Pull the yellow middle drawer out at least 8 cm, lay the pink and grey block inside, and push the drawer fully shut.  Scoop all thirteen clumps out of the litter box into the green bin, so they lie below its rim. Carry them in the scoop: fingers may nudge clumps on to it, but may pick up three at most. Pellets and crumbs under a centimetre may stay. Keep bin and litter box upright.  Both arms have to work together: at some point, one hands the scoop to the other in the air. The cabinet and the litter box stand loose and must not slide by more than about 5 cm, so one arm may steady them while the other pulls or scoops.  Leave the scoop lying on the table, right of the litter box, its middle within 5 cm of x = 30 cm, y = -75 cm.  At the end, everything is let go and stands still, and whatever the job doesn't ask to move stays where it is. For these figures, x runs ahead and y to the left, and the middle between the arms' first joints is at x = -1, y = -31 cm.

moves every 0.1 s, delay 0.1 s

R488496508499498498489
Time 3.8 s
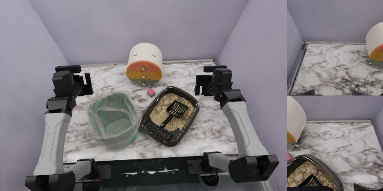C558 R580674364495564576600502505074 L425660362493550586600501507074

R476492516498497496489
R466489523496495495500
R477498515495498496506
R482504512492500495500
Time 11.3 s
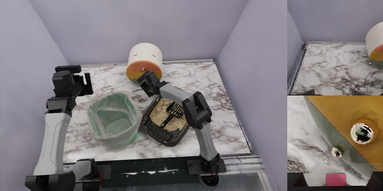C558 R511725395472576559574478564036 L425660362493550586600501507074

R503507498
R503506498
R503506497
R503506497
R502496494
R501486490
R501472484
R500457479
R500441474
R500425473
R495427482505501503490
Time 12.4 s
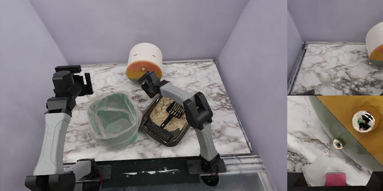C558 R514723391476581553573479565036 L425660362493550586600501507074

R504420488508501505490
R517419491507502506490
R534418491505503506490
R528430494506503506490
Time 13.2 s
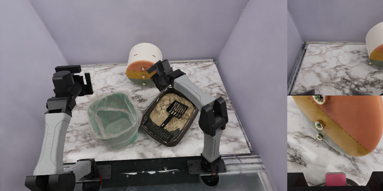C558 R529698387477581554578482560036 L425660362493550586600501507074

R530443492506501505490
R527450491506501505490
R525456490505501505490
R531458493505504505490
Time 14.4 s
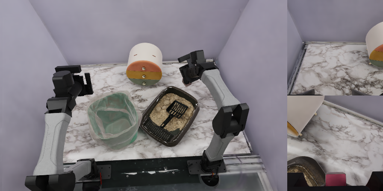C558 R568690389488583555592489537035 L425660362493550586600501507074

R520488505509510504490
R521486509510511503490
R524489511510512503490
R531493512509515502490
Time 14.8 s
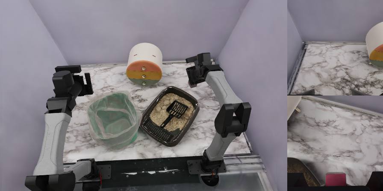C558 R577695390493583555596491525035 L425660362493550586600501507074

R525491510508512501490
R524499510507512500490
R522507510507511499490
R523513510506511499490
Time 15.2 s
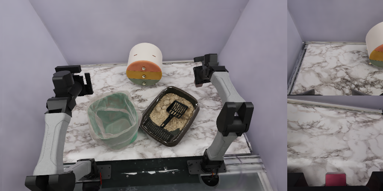C558 R587698393499582557599492512035 L425660362493550586600501507074

R520520510506510496490
R517522511507508493490
R510521511508506491490
R506519512509504491490
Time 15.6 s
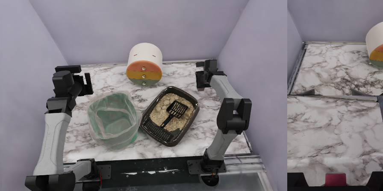C558 R594711392507583555599489503035 L425660362493550586600501507074

R502514514510502491490
R498508515510500492490
R497502515510500493490
R498496515510499493490
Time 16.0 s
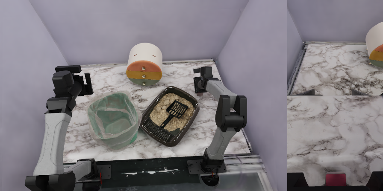C558 R595722392514583554599483501035 L425660362493550586600501507074

R498493513509499495490
R498492511509499496490
R497493510507499497490
R496496507506499497490
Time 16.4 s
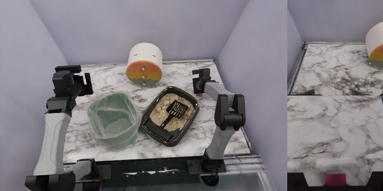C558 R596725394517580557598480500035 L425660362493550586600501507074

R496498505504499497490
R495501503504499498490
R495503501503499498490
R495503500
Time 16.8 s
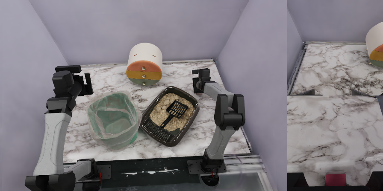C558 R596725396518578560598479498035 L425660362493550586600501507074

R495503498
R494503497
R494503496
R494503496
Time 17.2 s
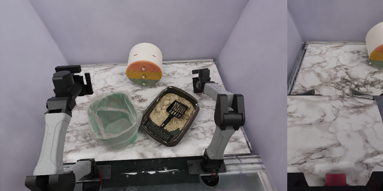C558 R596725396518577561598478498035 L425660362493550586600501507074

R495503496
R495504495
R495503495
R495503495
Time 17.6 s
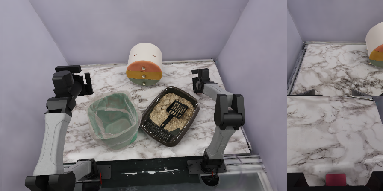C558 R596725397519576562597477498035 L425660362493550586600501507074

R495504495
R495503495
R495503495
R495504495
R495504495
R495504495
R495504495498498501523
R495503495498498501523
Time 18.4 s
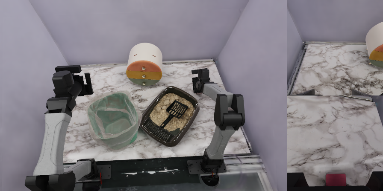C558 R596725397519576562597477498037 L425660362493550586600501507074

R495503495498498501519
R495494500
R497491502
R497491502
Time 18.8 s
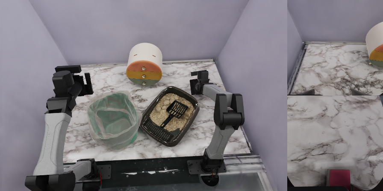C558 R596728395519578560597477499058 L425660362493550586600501507074

R496476497
R494460491
R486447490504500502500
R480437495508501503500
R472442504510502506500
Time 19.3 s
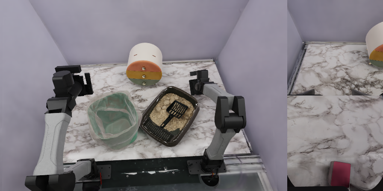C558 R592722390516580558598478502058 L425660362493550586600501507074

R466450509511503508500
R464458512511505509500
R474468509509505508500
R474466510510505508477
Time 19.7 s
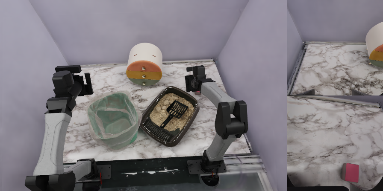C558 R581711391511577563599484502058 L425660362493550586600501507074

R471463510511505509477
R464458512513505511489
R473458514513505509509
R474455515514506509500
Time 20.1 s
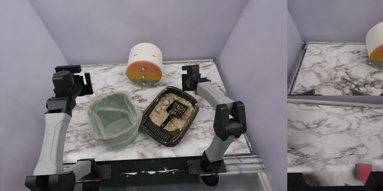C558 R570708390506576564600491501036 L425660362493550586600501507074

R472456514514506510500
R467455514514507510500
R475459512513506509500
R474457514514507509500
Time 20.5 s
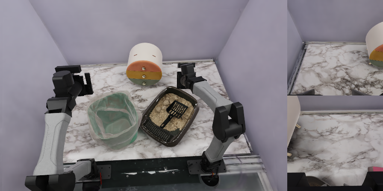C558 R559703391501573569600499500033 L425660362493550586600501507074

R474458514514508510500
R468455516515508511500
R474458515514507510500
R472460516514507510500
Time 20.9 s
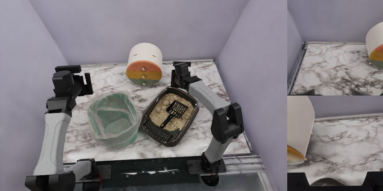C558 R549698391497569572600506499033 L425660362493550586600501507074

R472461516515508511500
R466459518516509512500
R473463518515508511500
R470464519515508511500
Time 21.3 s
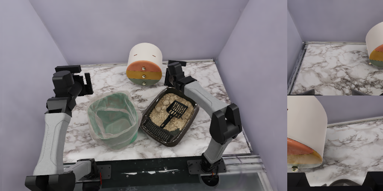C558 R539693391493564576599513497033 L425660362493550586600501507074

R469468519514509512500
R464469520514510513500
R471473518512508511500
R469472518513508512500
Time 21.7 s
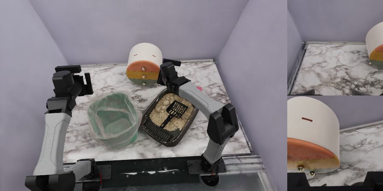C558 R528688392491558581598521496033 L425660362493550586600501507074

R469471518513509513500
R464468520515510514500
R471471518513508512500
R468471517513508513500
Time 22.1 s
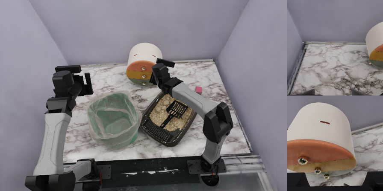C558 R517686392489552585595529495033 L425660362493550586600501507074

R468472518513509513500
R466471519514509514500
R470482518513508513500
R476491517512508513500
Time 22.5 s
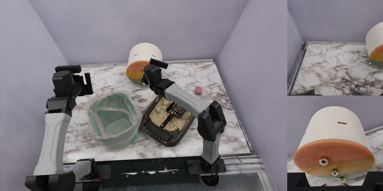C558 R505684393487545588593537495033 L425660362493550586600501507074

R489503519510508510500
R499510519508507508500
R506516516506506506500
R506514514505505505500
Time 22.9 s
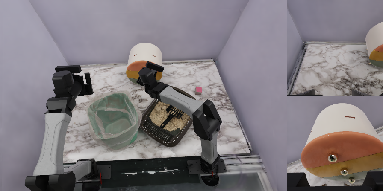C558 R500688394486540590590542495033 L425660362493550586600501507074

R506509515506505505500
R506503515506505506500
R507501515506505506500
R507500515505505505500
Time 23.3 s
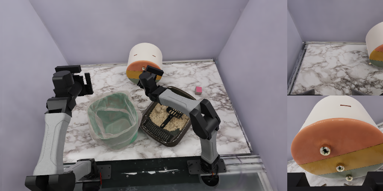C558 R500694394486540591590543495033 L425660362493550586600501507074

R506501514505504504500
R506503513504504504500
R507505512504504504500
R506502512503504503500
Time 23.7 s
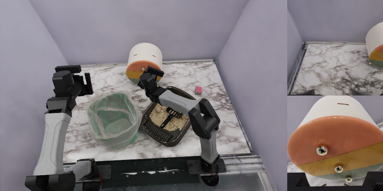C558 R501696395486539591590544495033 L425660362493550586600501507074

R506499512503504503500
R505496511504504504500
R505494511504504504500
R505494511504504504500
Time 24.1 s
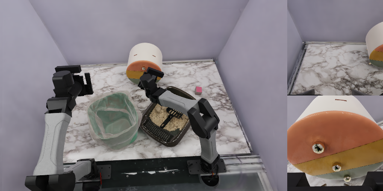C558 R501697396487539591590544494033 L425660362493550586600501507074

R505496509503503503500
R504498506502503502500
R502498503
hold
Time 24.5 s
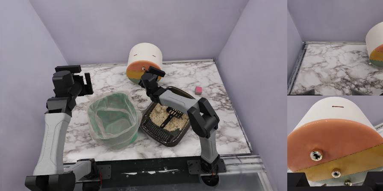C558 R502696398488536593588547493033 L425660362493550586600501507074

hold
hold
hold
R499504507
R500506515
